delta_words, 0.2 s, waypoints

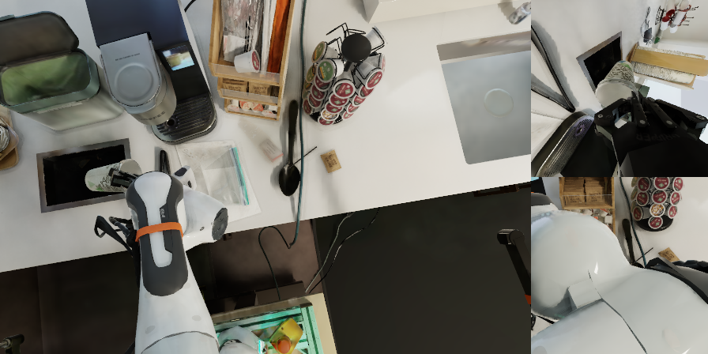R -374 837 125, -83 42 36, -46 -89 -1, 8. Camera 1028, 0 99 14, 100 0 0

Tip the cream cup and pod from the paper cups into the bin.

R right 83 up 2 near 15 tipright 16 open 1
